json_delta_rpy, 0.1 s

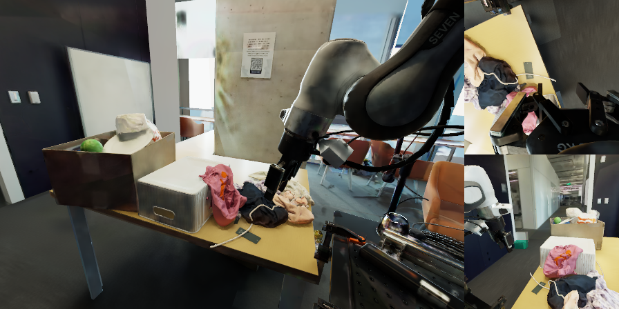R 496 2 269, 25 -1 -97, 12 99 3, 64. Camera 379 427 503, 48 -82 -31, -85 -52 5

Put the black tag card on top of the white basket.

{"arm": {"position": {"x": 3.0, "y": -4.5, "z": -5.9}, "rotation": {"roll": -0.3, "pitch": -0.3, "yaw": 0.1}}}
